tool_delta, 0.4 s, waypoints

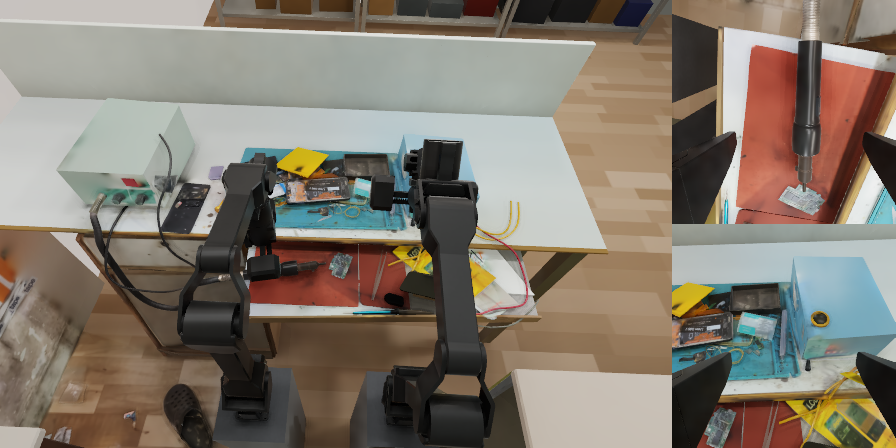R 169 595 491, 3 66 75, 100 1 -6, 86. L -134 746 423, 1 100 -3, -15 3 99, 86. Camera 864, 2 83 56, 100 -2 0

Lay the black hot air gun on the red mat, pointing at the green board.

done
